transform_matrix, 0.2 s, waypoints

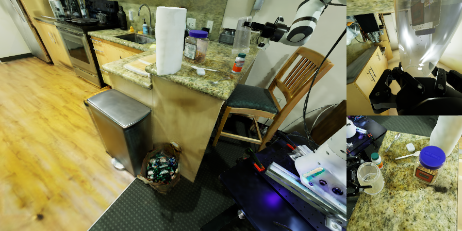R 707 -187 224, 71 69 13, -70 69 18, 77. Camera 33 632 319, 66 -38 -65, -46 -89 6
matrix: -0.032 -0.704 0.709 0.707 0.222 0.687 0.692 -0.187 -0.975 0.180 0.134 0.224; gripper: 0.077

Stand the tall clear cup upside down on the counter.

matrix: 0.234 -0.510 0.828 0.674 0.167 0.860 0.482 -0.204 -0.958 0.025 0.286 0.193; gripper: 0.037
